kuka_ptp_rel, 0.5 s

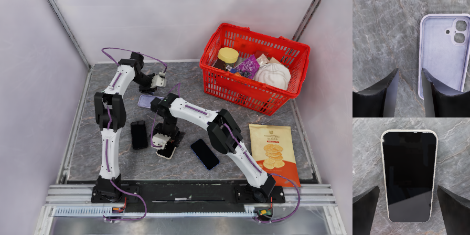R joints 52 139 121 -80 -26 -108, 235 78 42, -44 18 -88, 37 93 0, 82. L joints -9 140 127 -64 32 92, 514 166 64, 10 -56 -82, -96 17 -23, 30. Camera -155 11 968, 49 3 -87, 1 -100 -3

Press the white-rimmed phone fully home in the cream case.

R: PTP_REL {A1 0.15, A2 -0.74, A3 -0.54, A4 0.47, A5 0.34, A6 0.22}
R: GRIP(42.2)
L: GRIP(30.4)
